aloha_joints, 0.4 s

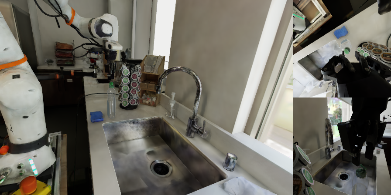R joints 14 -16 21 -132 5 116 66, 377 273 265, 0 0 -100, 56 83 0, 48. Camera 155 -610 452, 46 83 -32, 89 -46 7
[0.241, -0.288, 0.367, -2.300, 0.095, 2.028, 1.146, 0.55]

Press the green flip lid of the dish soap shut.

[0.241, -0.278, 0.362, -2.316, 0.093, 2.054, 1.134, 0.00]
